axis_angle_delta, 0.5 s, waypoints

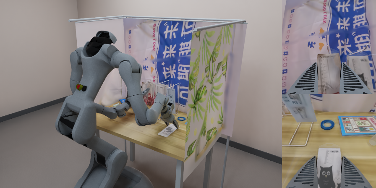R 494 -207 17, 62 6 -79, 10 -100 0, 78. L 554 129 236, 96 8 28, 9 -100 0, 72. Camera -992 -1146 915, 72 61 -34, 65 -76 0

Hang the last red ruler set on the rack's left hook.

right position: 0.0 0.1 0.1; rotation: 0.88 -0.43 0.20 0.1; gripper: 7.9
left position: 0.0 0.0 0.0; rotation: 0.54 -0.30 0.79 0.1; gripper: 8.6
